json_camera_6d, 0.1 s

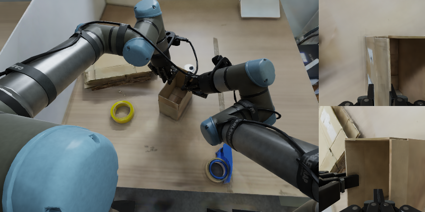R 101 -74 729, -54 4 84, 68 61 41, 0. L 33 -108 764, 24 53 81, 83 32 -45, 22. Camera 788, -5 -44 -89
{"right": {"position": [0.101, -0.074, 0.729], "rotation": [0.496, -0.790, 0.362, 0.677, 0.612, 0.409], "gripper": 0.000}, "left": {"position": [0.033, -0.108, 0.764], "rotation": [0.498, -0.785, 0.368, 0.834, 0.316, -0.453], "gripper": 0.022}}

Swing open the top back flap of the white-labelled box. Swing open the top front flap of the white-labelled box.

{"right": {"position": [0.118, -0.065, 0.723], "rotation": [0.497, -0.789, 0.362, 0.676, 0.613, 0.408], "gripper": 0.000}, "left": {"position": [0.013, -0.122, 0.765], "rotation": [0.498, -0.788, 0.362, 0.799, 0.254, -0.545], "gripper": 0.022}}
